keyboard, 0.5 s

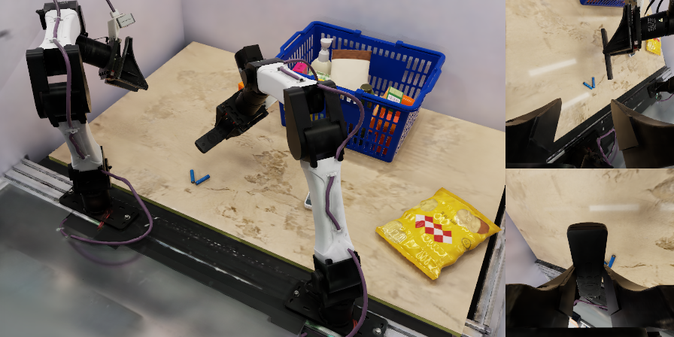R -67 834 1052, -32 86 40, 65 51 -56, 38. L -274 722 1082, 83 52 21, 51 -54 -67, 69. Camera 950, 0 68 74, 100 0 0

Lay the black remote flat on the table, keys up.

R> d1 f40 s7 k17 q6 l15 x38 L> d1 f1 w1
